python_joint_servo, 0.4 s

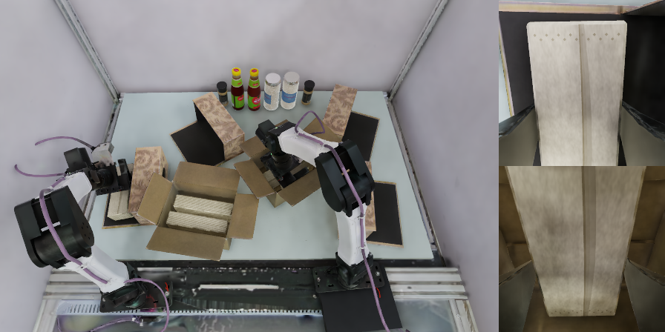R joints 26 117 83 -57 14 89, 341 -144 32, 11 -21 -97, -88 -47 0, 85. L joints 21 99 53 -15 21 12, 356 381 38, 56 -18 -81, 0 -98 22, 71. Camera -139 -14 951, 50 -3 -86, -8 -100 -1
right.servo_j([0.458, 2.045, 1.452, -0.987, 0.236, 1.547])
right.gripper.move(0.085)
left.servo_j([0.362, 1.721, 0.926, -0.268, 0.366, 0.207])
left.gripper.move(0.071)

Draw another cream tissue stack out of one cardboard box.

right.servo_j([0.458, 2.062, 1.450, -0.980, 0.235, 1.538])
right.gripper.move(0.063)
left.servo_j([0.359, 1.728, 0.910, -0.236, 0.367, 0.202])
left.gripper.move(0.083)
